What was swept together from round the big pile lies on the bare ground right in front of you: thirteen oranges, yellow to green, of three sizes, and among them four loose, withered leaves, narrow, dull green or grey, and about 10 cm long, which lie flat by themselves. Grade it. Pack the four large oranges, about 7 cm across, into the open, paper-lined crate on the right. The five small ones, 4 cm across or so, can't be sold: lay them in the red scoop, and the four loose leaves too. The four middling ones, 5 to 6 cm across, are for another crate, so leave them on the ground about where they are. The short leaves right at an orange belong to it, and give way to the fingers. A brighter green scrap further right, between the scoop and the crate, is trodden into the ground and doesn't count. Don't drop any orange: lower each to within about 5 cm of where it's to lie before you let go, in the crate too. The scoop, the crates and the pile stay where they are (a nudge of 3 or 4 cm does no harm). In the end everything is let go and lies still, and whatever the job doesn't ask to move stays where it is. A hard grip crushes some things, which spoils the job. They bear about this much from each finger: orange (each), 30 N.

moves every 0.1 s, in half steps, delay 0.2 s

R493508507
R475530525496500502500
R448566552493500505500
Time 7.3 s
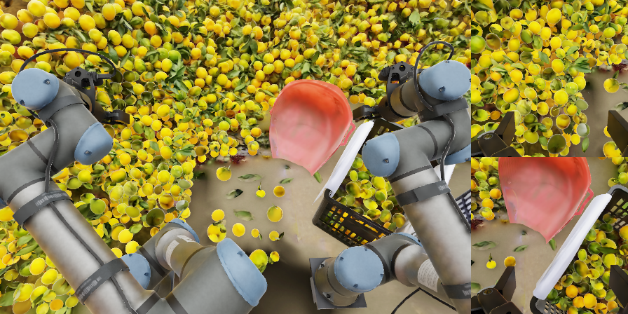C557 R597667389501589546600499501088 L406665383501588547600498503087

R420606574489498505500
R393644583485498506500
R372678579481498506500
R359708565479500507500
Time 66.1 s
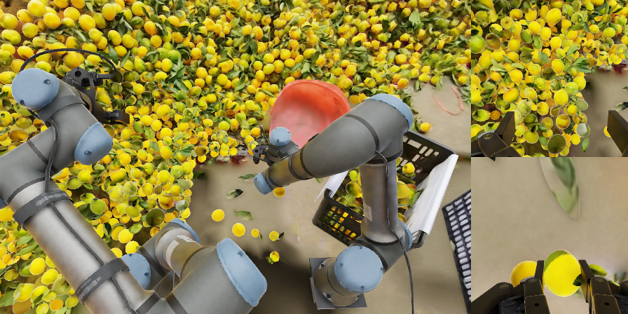C557 R538790412501600505523495597035 L406665383501588547600498503087

R503502512502502500500
R511506547502508502500
R527514595504518502500
R549524645504528502500
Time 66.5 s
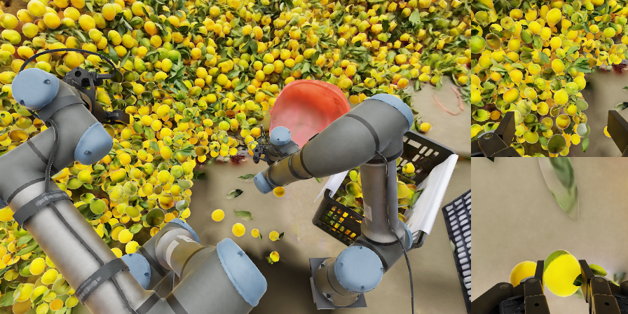C557 R539791415501600506524494597035 L406665383501588547600498503087

R577534676506534499500
R610542699508538501500
R642548703508542501500
R670552696508542501500
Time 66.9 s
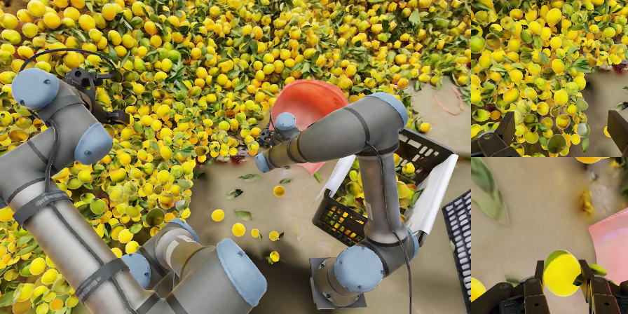C557 R551795444501600510543491590035 L406665383501588547600498503087

R688554676508542499500
R690554647508538499500
R679548616506534497500
R644538580504524498500
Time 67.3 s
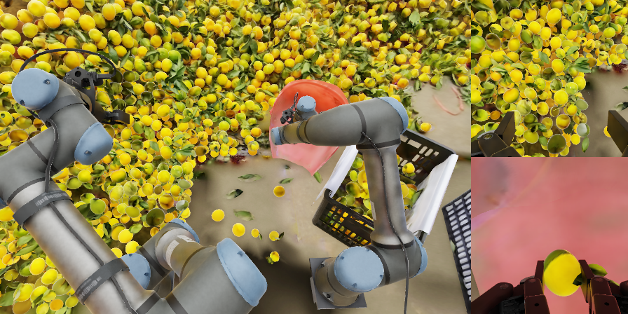C557 R582804477504599515564486575035 L406665383501588547600498503087

R594524545502516500500
R544514517500508500500
R512506503
hold
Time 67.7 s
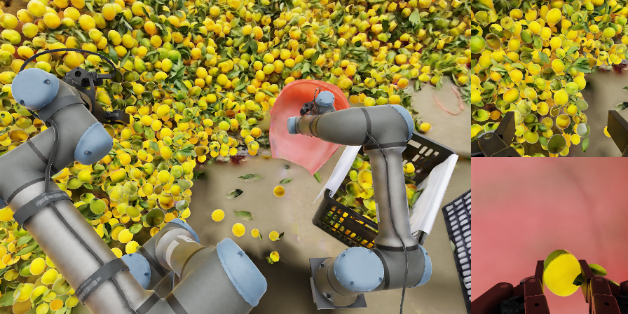C557 R602809488506599516573484567035 L406665383501588547600498503087

hold
hold
R500502500500498500526
R498500500500498500526
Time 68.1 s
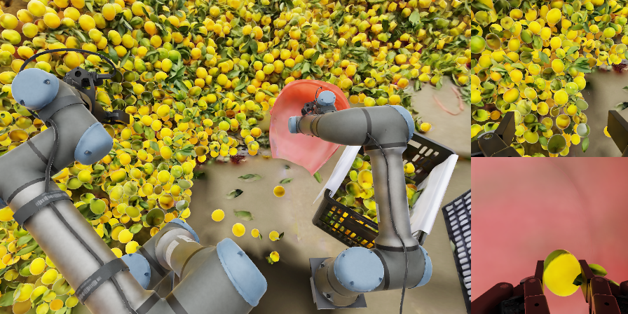C557 R602809488507599515573484567035 L406665383501588547600498503087

R495476493500500500525
R492452485500500500513
R479420456486502498500
R470408435471500497500
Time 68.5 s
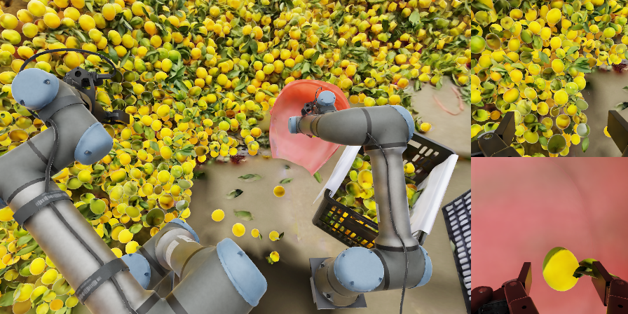C557 R602807487507599515573485567060 L406665383501588547600498503087

R457408410459502497500
R457416404459502497500
R469446439475502497500
R487472475490500499500
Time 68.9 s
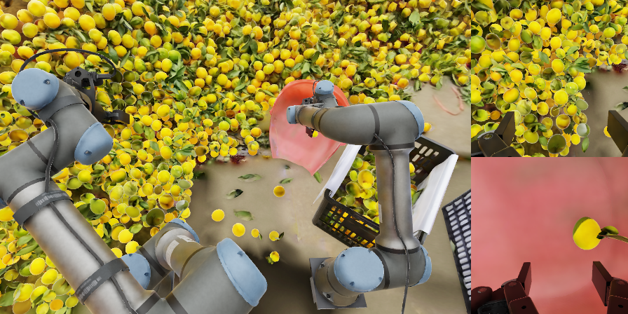C557 R595792472509599494573498568061 L406665383501588547600498503087

R498496502
hold
hold
R490500497
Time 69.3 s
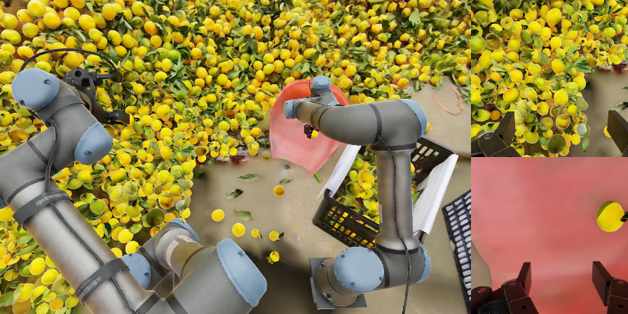C557 R593789469509599489573500568061 L406665383501588547600498503087

R462502482
R417508459
R373510430
R342514402502500500500
R326514369
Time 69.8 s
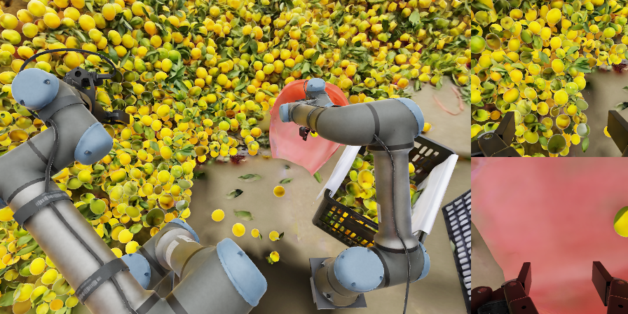C557 R578791461509599489573500568061 L406665383501588547600498503087

R320516340502500502500
R329514312
R345514289
R371510271
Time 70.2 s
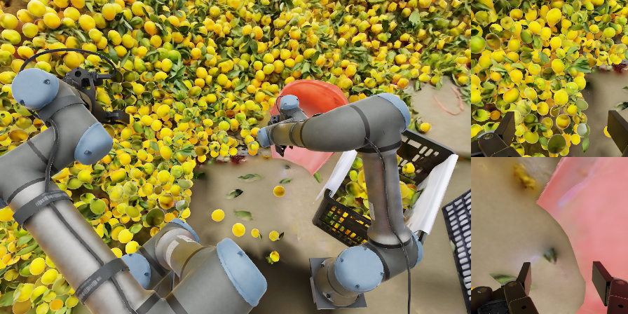C557 R547794431509599490573500568061 L406665383501588547600498503087

R400508264
R435504266
R466500274
R496496293
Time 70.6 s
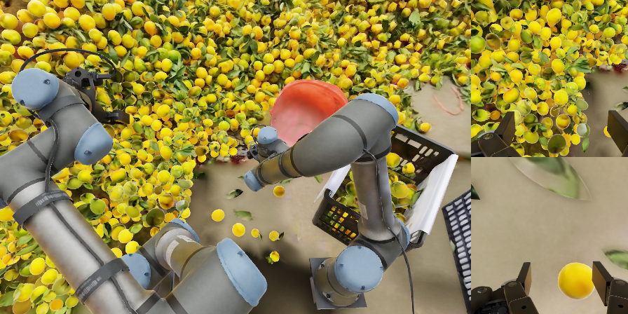C557 R531795394509599490573500568061 L406665383501588547600498503087

R517494317
R531494347
R534492379498500498500
R532494414
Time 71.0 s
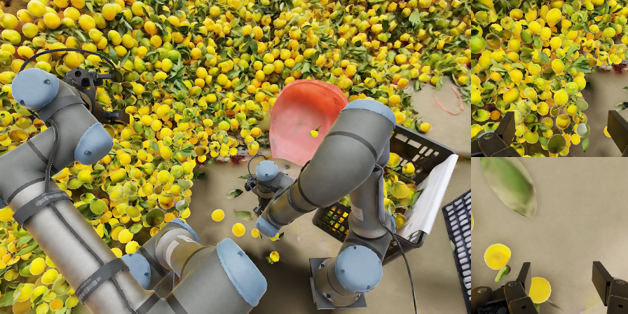C557 R532795360509599490573500568061 L406665383501588547600498503087

R520494449
R509498477
R501498494
hold
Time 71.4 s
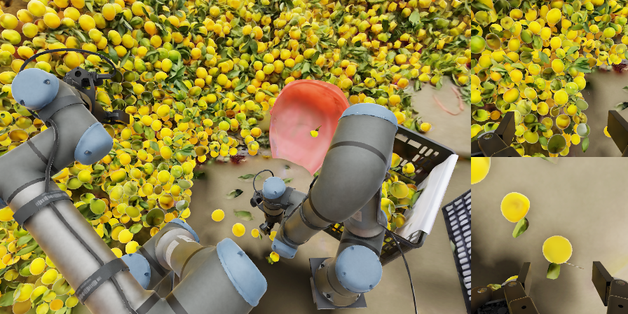C557 R537794348510599489573500568061 L406665383501588547600498503087

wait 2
R500512500
R498542498
R502578496
R509600489
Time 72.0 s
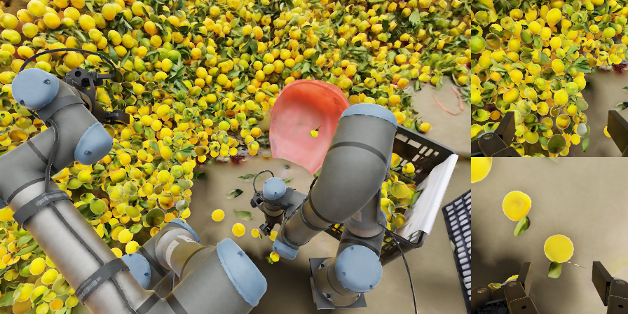C557 R536798348509599490573500568061 L406665383501588547600498503087

R517596488
R517570488
R509534493
R502508498
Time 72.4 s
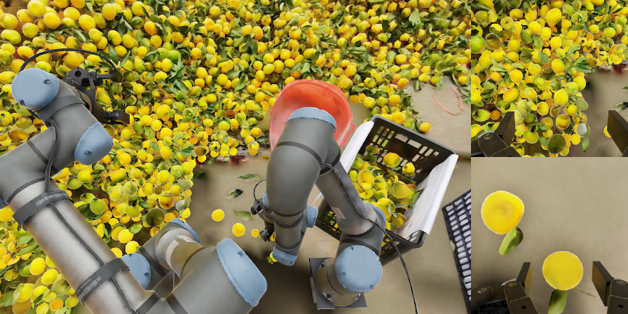C557 R538812347510599489573500568061 L406665383501588547600498503087

R500500500
hold
hold
hold
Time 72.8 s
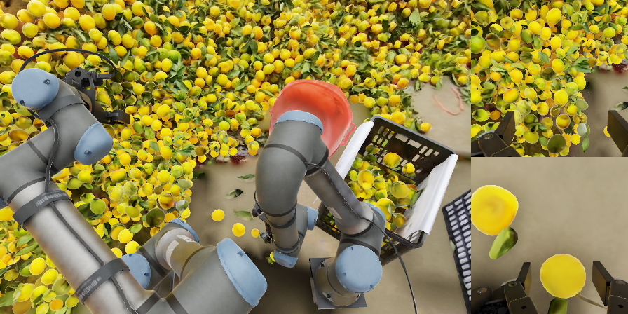C557 R538813346510599489573500568061 L406665383501588547600498503087

R500498500500500500479
R500496500500500500479
R500496500500500500480
hold
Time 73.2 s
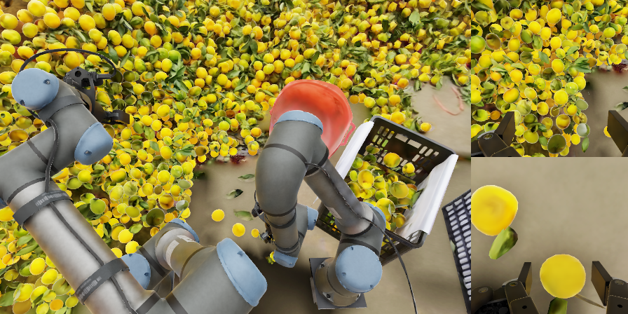C557 R538813346510599489573500568044 L406665383501588547600498503087

hold
hold
R505476509
R507454521
R516426552506500501500
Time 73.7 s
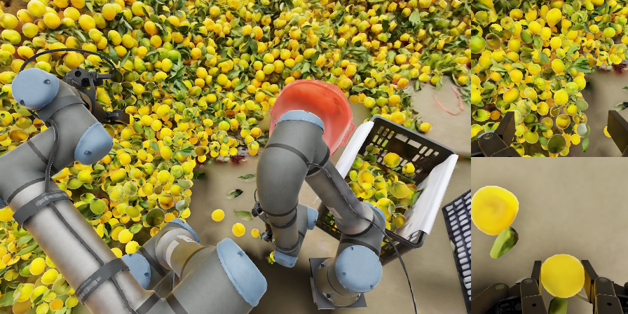C557 R539811347510599489573500568040 L406665383501588547600498503087

R525418576512500503500
R531414595518498502500
R531420597518498502500
R534424601518498502500
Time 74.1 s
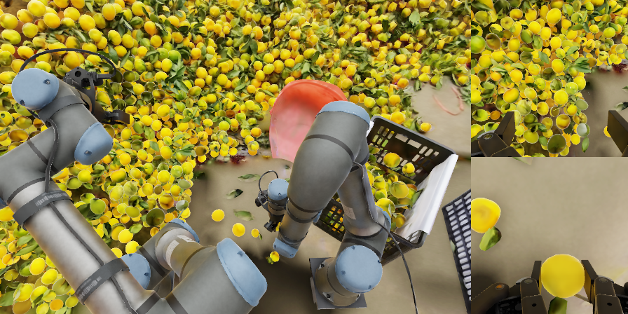C557 R543798358509599495573497568040 L406665383501588547600498503087

R536426603516500502500
R536428605516500502500
R534428605516500502500
R537430606518500502500
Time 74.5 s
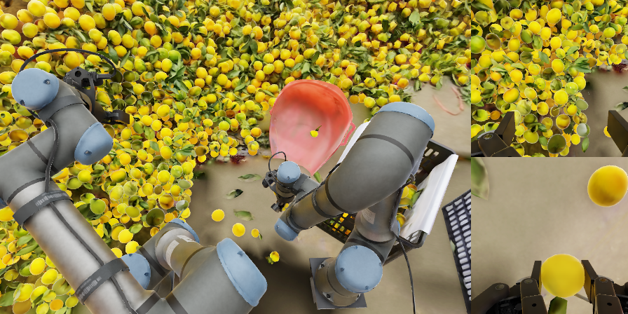C557 R549785376508600506573490568040 L406665383501588547600498503087

R537430606518500502500
R524456568512500501500
R510480531
hold
